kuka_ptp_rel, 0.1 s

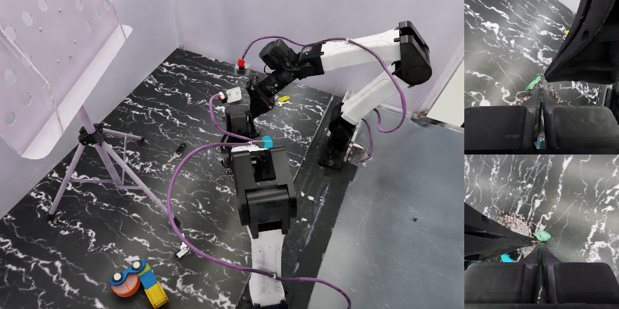R joints 12 63 40 -22 -17 7, 273 -195 123, 60 42 -68, 31 -91 -28, 2. L joints -55 112 65 27 15 -17, 270 -167 108, 31 -89 -34, -83 -43 35, 2. Camera -4 472 844, 28 -55 -79, -89 -45 0

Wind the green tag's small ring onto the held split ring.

R: PTP_REL {A1 -0.42, A2 0.52, A3 0.18, A4 0.15, A5 -0.26, A6 -0.33}
R: GRIP(0.0)
L: PTP_REL {A1 -0.08, A2 0.01, A3 0.07, A4 -0.08, A5 -0.18, A6 0.11}
L: GRIP(0.0)
